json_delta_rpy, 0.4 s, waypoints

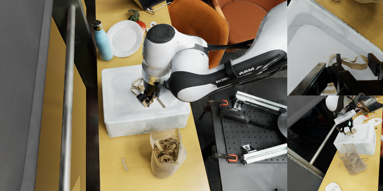R 637 -12 250, 2 5 -100, 69 73 5, 50. Camera 656 355 1009, 2 -45 -89, -100 -4 0

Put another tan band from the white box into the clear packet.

{"arm": {"position": {"x": -55.9, "y": 147.1, "z": 24.7}, "rotation": {"roll": 1.3, "pitch": -2.2, "yaw": 6.6}, "grip": 0.11}}
